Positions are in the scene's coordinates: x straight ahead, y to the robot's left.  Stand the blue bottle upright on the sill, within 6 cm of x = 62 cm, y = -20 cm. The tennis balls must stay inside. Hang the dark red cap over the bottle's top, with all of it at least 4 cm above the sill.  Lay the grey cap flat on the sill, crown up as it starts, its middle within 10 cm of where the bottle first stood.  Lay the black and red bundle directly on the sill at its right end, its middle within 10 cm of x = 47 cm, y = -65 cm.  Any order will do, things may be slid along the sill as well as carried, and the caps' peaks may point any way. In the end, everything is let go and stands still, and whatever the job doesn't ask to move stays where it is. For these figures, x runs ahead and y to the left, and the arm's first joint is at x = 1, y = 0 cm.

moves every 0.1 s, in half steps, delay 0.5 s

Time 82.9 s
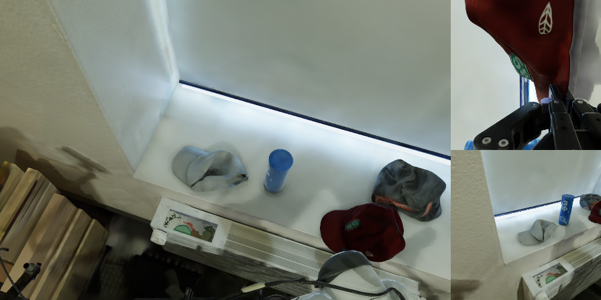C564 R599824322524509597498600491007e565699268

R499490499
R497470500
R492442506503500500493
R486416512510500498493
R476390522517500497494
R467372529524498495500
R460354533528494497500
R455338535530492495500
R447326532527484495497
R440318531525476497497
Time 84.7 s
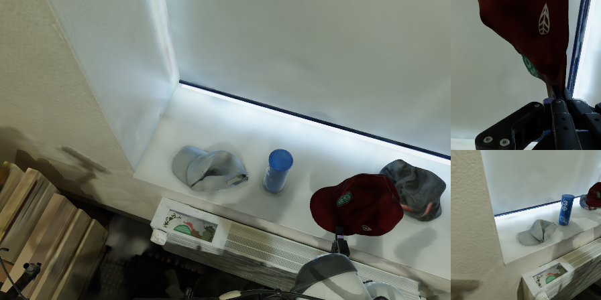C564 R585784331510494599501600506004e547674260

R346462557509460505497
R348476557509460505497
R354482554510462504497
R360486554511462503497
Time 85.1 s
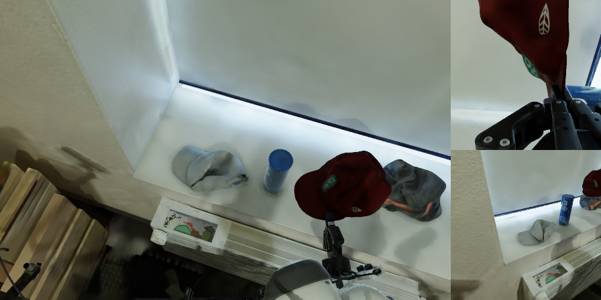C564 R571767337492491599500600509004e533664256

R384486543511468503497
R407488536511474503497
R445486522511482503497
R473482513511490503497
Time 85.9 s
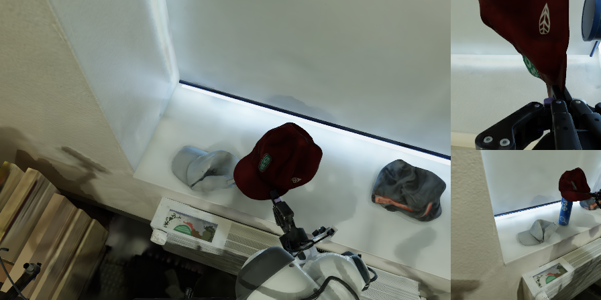C564 R532766352461489591495599510004e525662262

R499478507509496503497
R499484504506496503497
R499492501
hold
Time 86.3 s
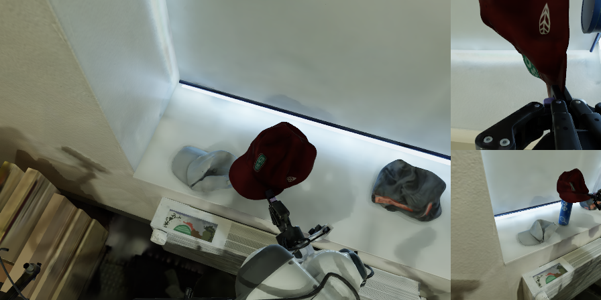C564 R530766352460489591495599510004e526662263

hold
hold
hold
hold
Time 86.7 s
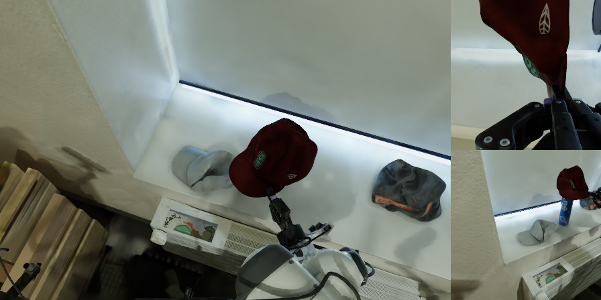C564 R530763353459485590494599514004e526662264

hold
hold
R500524500
R500550500
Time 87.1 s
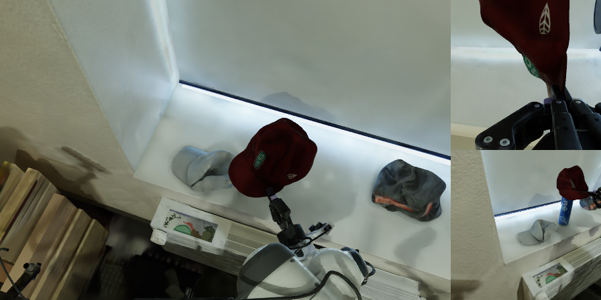C564 R530763353458484590494599514004e527663264

R501580501
R501604501
R500614503
R502618504
R502602504
R502584504
R502568504506500497497
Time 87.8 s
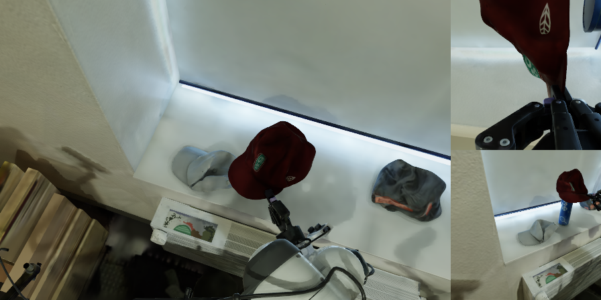C564 R530769353458485590493599513004e530666267

R502554504506500497497
R500546503506500497497
R500542503504500496497
R499528501
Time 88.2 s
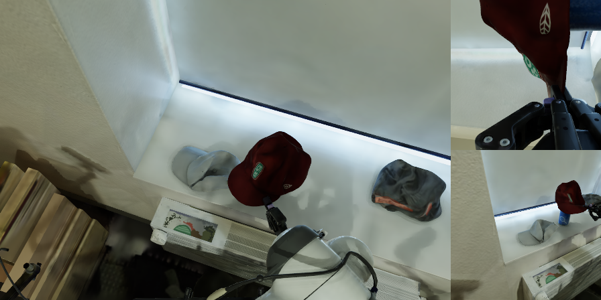C564 R530784352458486590492599512004e541676276

R499516501
R499504501
hold
hold
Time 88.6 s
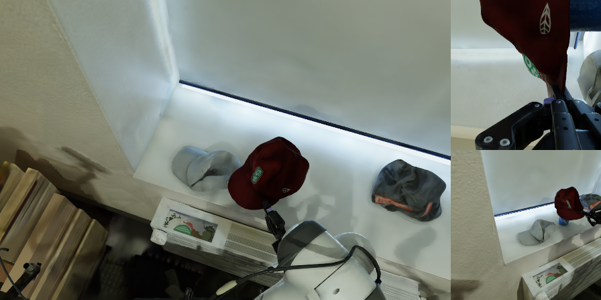C564 R530793353458485590491599512004e547684280

hold
hold
hold
hold
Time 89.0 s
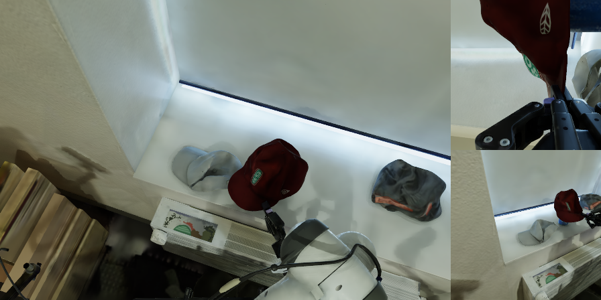C564 R530795353458485590492599513004e549687282

hold
hold
R497500500501500501540
R499500501501500501540
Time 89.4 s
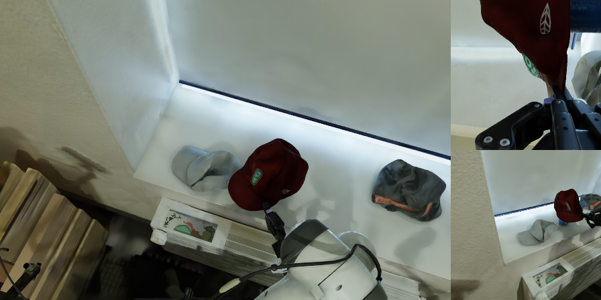C564 R530795353458485590493599513004e549688282

R500502500500500500540
R500504500499500501539
R500504500497500500529
R500504500497500500519
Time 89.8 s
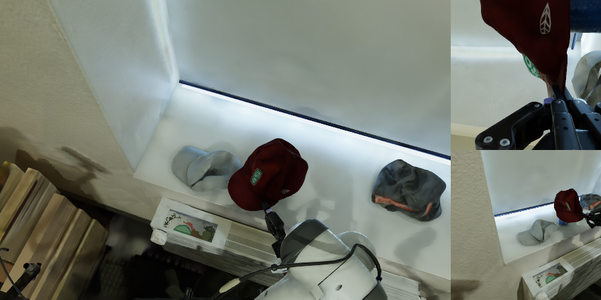C564 R530795353458485589494599514006e549688282

R500502500499500499510
hold
hold
hold
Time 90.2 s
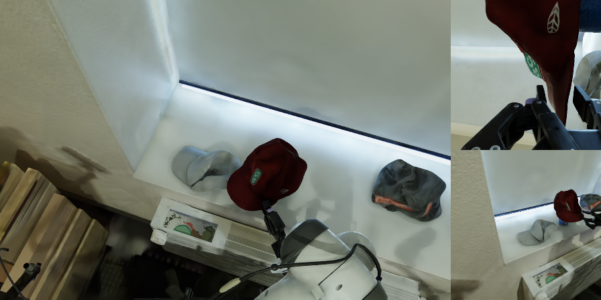C564 R530795353458484589493599515041e549688282

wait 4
R511500477
R523496453
R538494426
R550488404
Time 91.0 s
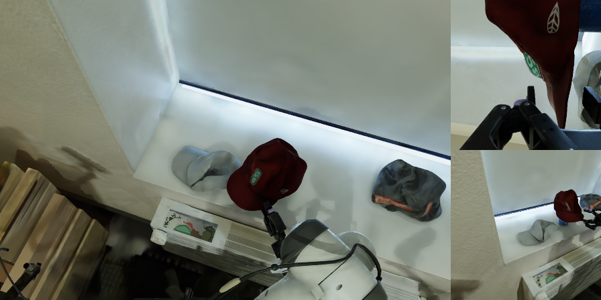C564 R530795353458484589493599515056e549688282

R550480407503504503500
R545476416504504504500
R527476446506504506500
R511478471507502504500
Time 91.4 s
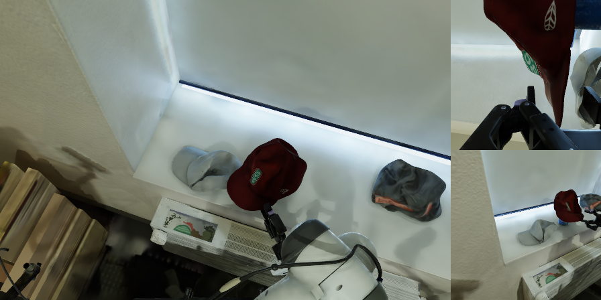C564 R530796350457486589494599513056e550688281

R500480489506502503500
R496480496506500503500
R496482496506502503500
R497482497506502503500
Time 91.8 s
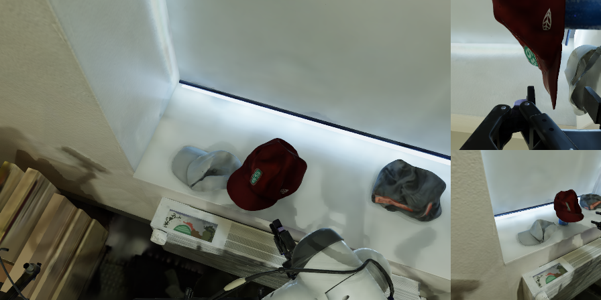C564 R538797337457487589495599511056e553688276

R497486497
R500490497
R501494499
R503496497
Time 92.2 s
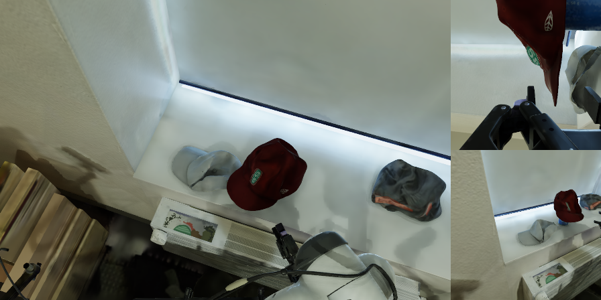C564 R539797335457487589494599512056e554688275

R504496498
R504498498
R504498498
hold
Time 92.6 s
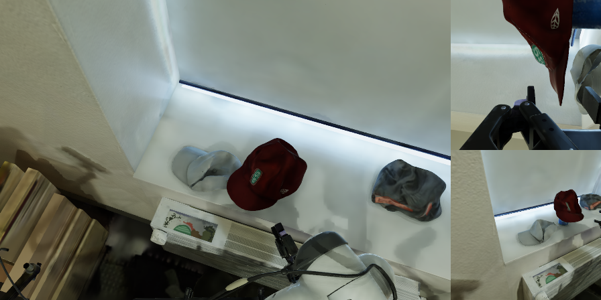C564 R538795335458484589493599514056e554688275

hold
hold
hold
hold
hold
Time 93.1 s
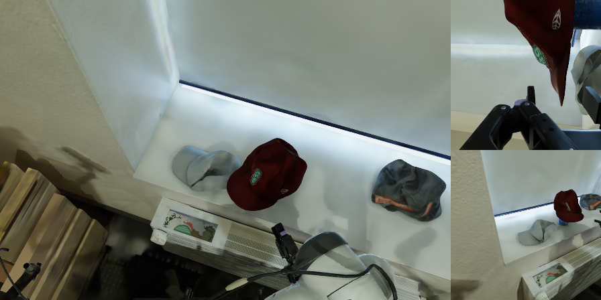C564 R538794335458484589494599514056e554687275

hold
hold
hold
hold
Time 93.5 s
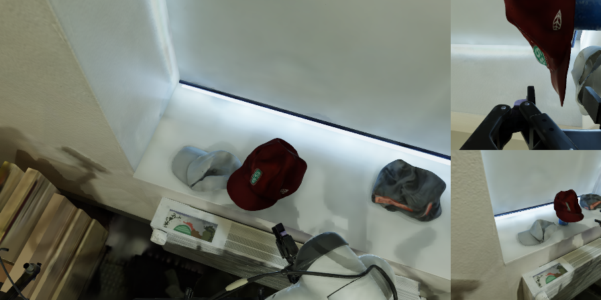C564 R538794335458484590494599514056e554687274

hold
hold
hold
hold
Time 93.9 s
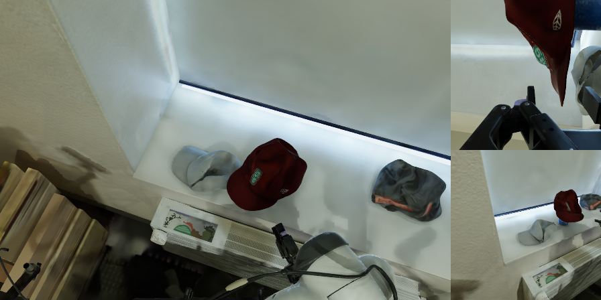C564 R538794335458484590494599514056e554687274

hold
hold
hold
hold
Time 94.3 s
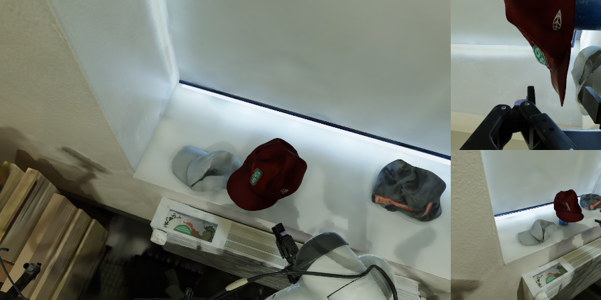C564 R538794335458484590494599514056e554687274

done
